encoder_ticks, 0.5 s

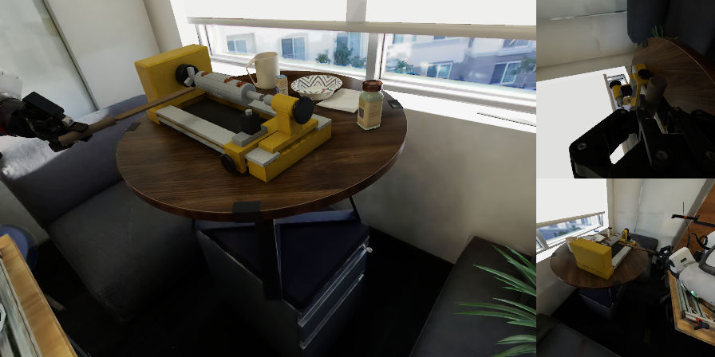R joints 36 -9 19 -158 -63 91 70, 333 58 126, 51 -83 -23, 1 27 -96, 20. Camera 218 -588 370, 54 59 -60, 67 -73 -11
2456,1951,2269,245,1334,3089,2849,20

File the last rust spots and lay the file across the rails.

2438,1929,2241,305,1279,3086,2756,0
